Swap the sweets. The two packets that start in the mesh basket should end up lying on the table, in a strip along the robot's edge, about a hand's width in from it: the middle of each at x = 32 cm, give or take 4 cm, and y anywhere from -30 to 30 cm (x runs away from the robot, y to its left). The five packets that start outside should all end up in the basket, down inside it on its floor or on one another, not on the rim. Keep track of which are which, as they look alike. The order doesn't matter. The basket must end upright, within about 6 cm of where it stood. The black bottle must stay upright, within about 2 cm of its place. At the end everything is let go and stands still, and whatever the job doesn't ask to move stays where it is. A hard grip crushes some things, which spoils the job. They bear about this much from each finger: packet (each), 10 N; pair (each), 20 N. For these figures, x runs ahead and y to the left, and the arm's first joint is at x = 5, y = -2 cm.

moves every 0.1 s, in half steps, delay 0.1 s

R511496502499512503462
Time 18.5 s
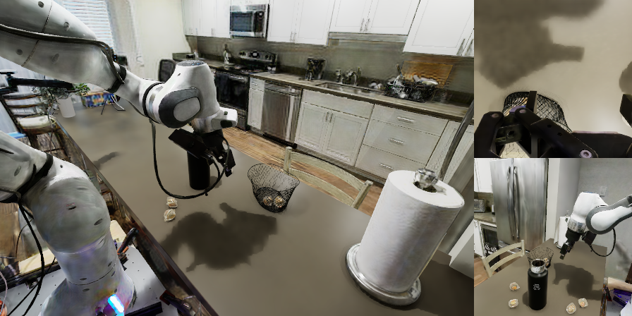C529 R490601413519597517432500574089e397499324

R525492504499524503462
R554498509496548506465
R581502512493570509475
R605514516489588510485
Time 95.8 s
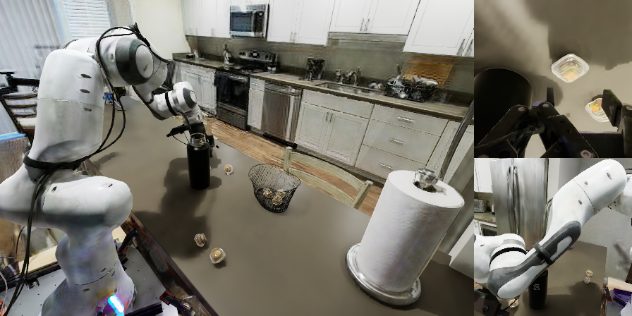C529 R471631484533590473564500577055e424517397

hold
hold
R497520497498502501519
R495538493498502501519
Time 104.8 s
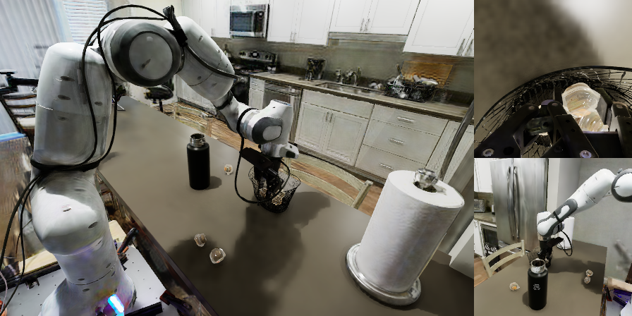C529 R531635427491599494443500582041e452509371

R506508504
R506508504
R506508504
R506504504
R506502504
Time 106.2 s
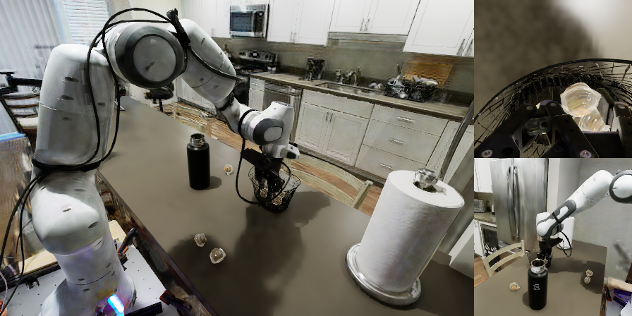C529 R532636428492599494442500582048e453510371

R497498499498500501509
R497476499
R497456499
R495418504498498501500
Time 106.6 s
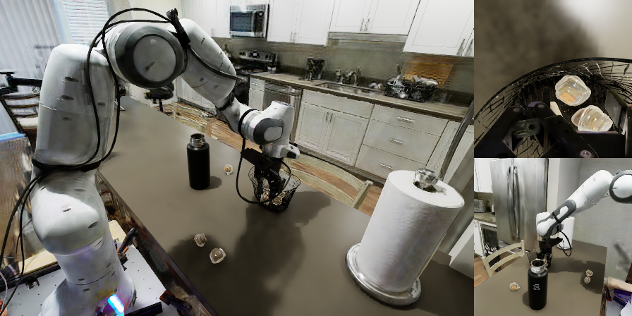C529 R532635428491599494442500582063e453509371

R489388510
R471376533496490501500
R455378554494484502500
R435404582492474501500
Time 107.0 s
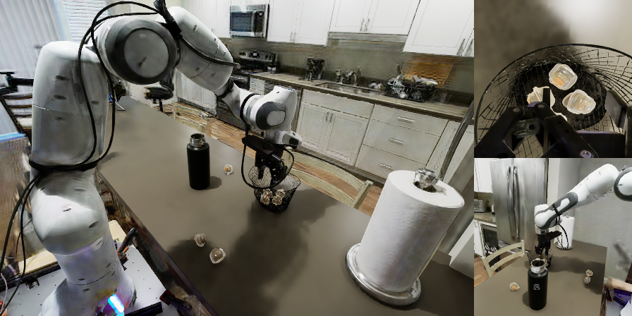C529 R531622432490599494441499581063e450507370

R424430603490468501500
R419464615486464503500
R421486619486462503500
R430514622484464503500
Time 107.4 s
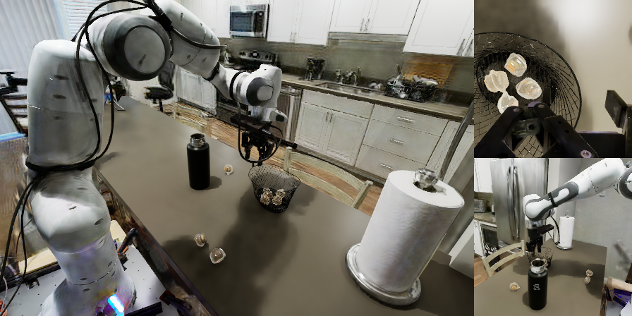C529 R518610448489599491429498570063e446507373

R437532622484464503500
R441552622484464503500
R443564622486464503500
R452580610488468502500
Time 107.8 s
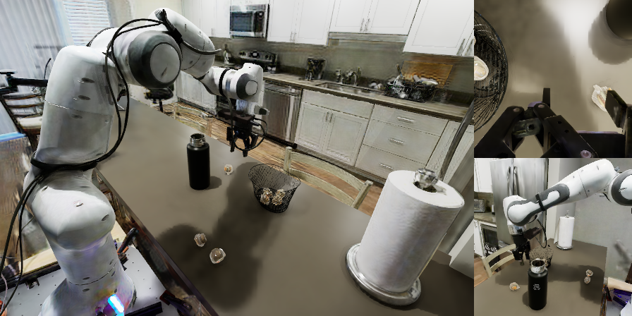C529 R504614467487598484417499556063e448513383

R458592599488470502500
R479590567489478500500
R494582542491486499500
R509552520495492498500
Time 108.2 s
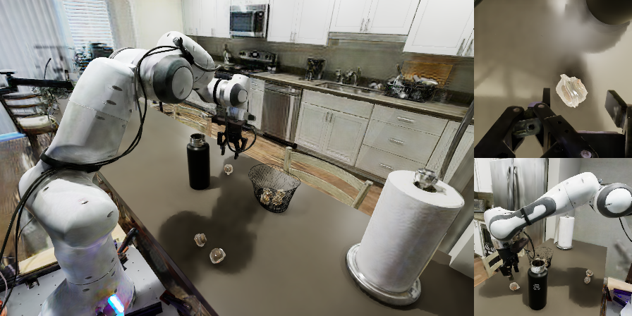C529 R495627481487597479410498544063e450523394

R516524509496496495500
R517504505498496494500
R515496501497496492500
R513496500497498492500
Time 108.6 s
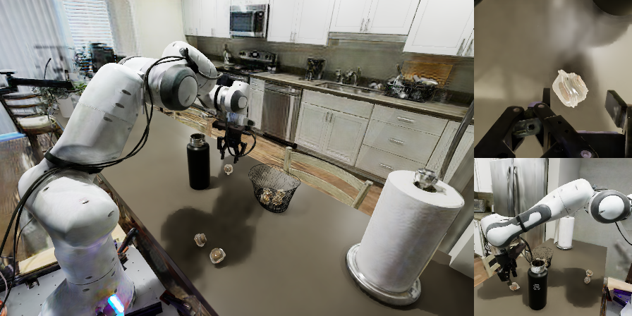C529 R495632483486596478410497543063e452528397

R511500496496498495500
R507500495
R503502497
hold
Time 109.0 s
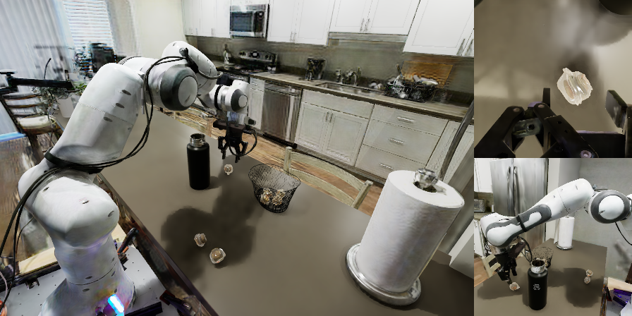C529 R497631483488597477409499542063e452528398

hold
hold
hold
hold
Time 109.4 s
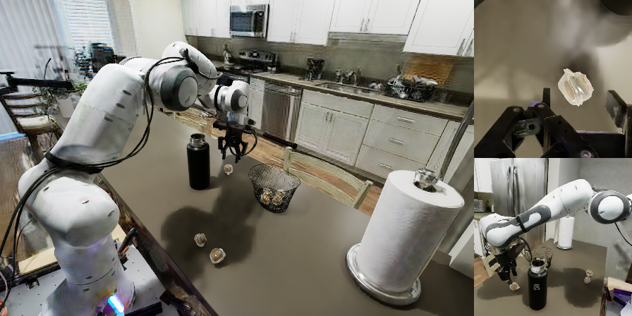C529 R497632483489596476409499541063e452528398

hold
hold
R495518498499504498512
R489538493499508498512
R489558493502506499509
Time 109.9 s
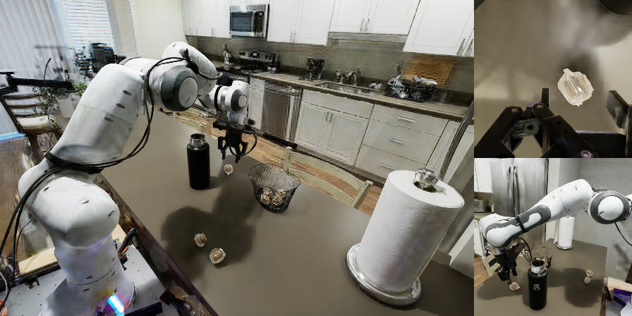C529 R496632483488596476409500543069e452529398

R491572493
R496568495
R499560496
R502538499
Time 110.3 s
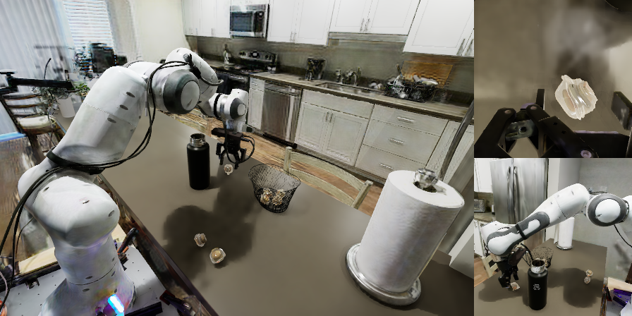C529 R495641481487596475410500544074e453531399

R503520501
R503508501
R503502501505502496500
hold
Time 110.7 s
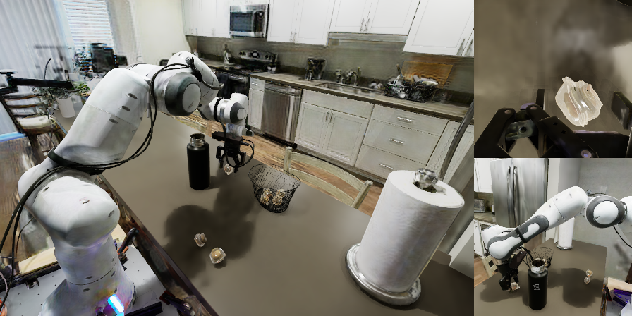C529 R495644482487596475410500544074e453532400

hold
R500500494
R498496494
R498492494
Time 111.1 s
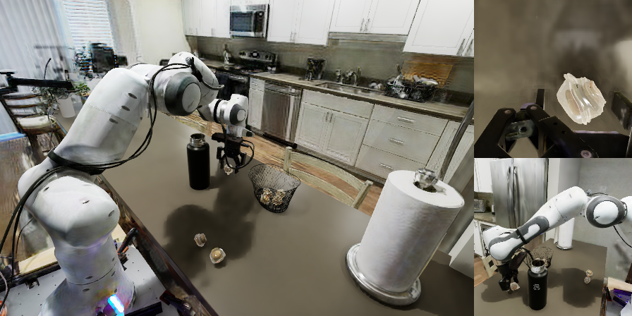C529 R495646482488597477411500545074e453532400

R497492497
R497494499
hold
hold
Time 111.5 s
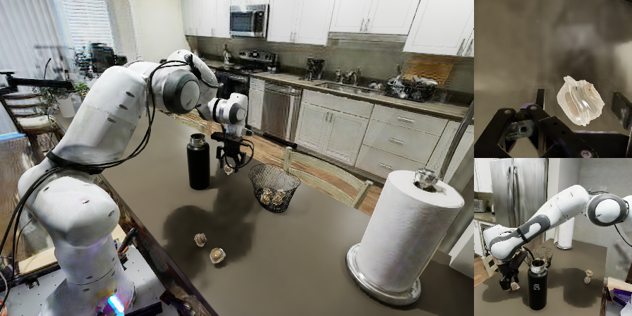C529 R495644481489597477411500545074e453530399

hold
hold
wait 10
R501502502500500500465
R501502502500500500465
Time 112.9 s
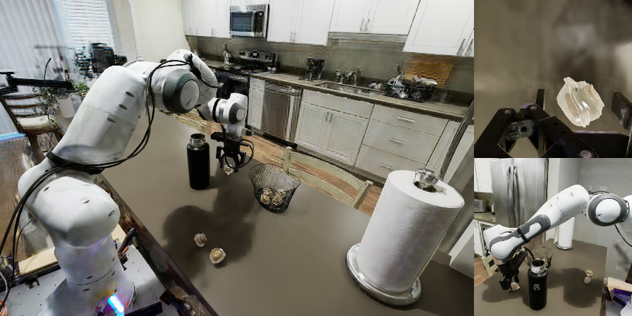C529 R495644481489597477411500545072e452530399

R501502502500500500467
R501502502500500500478
R501500502500500500488
hold
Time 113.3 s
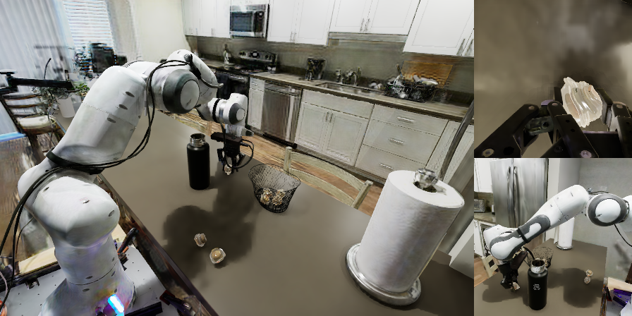C529 R495644481489597477411500545039e453530399

R503478501
R505456502
R516412490
R522372473502500499500
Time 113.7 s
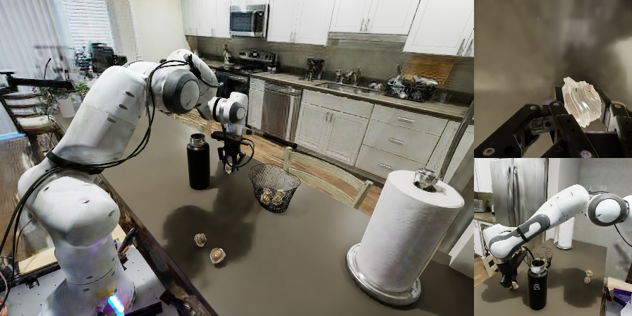C529 R496643483489597478411501545038e452529399

R543348441504500499500
R559338414506498500500
R574356383508498499500
R579382362511496500500
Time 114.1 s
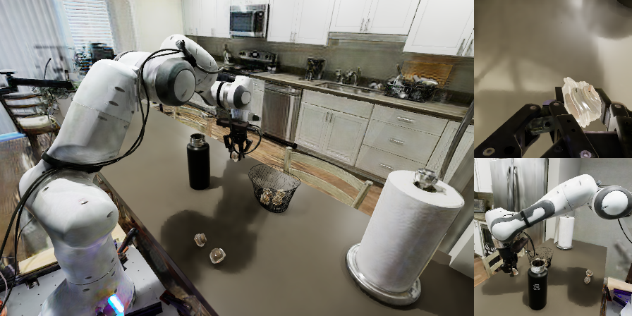C529 R505624480493598482411502546038e451523393

R583416348513496500500
R582438346514496497500
R585464349518496496500
R584478352517494494500
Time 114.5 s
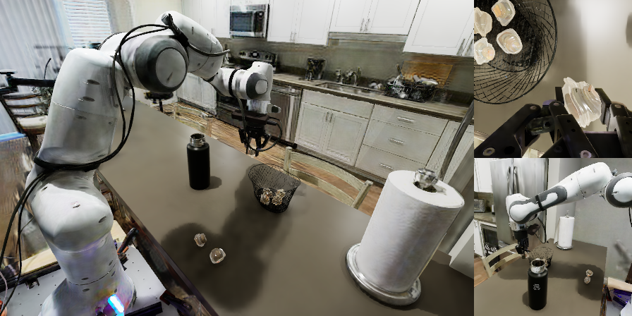C529 R522610461495599488412501547038e451513380

R578498358517494494500
R572512367517494494500
R548526396516494497500
R527536425512494498500
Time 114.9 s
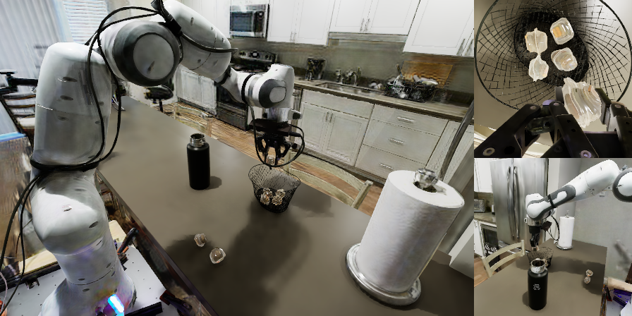C529 R539611441499600495412501547038e451509371

R502526457508494499500
R486512479504494501500
R480498492504494501500
R481492494504494501500
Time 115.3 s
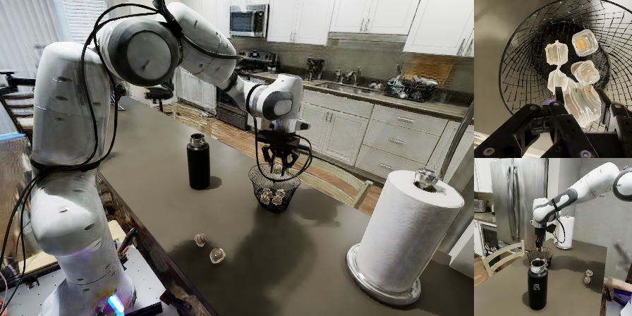C529 R543615435500600498412501547038e452508369

R481490494504494501500
R481492494503494501500
R483492493
R487492494
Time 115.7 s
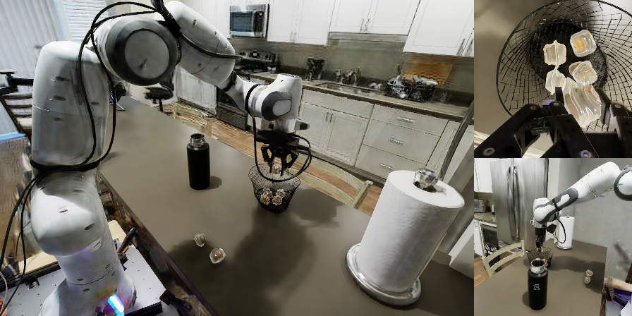C529 R542615435500600499411500546038e451507368

R494496496
hold
hold
R504504501
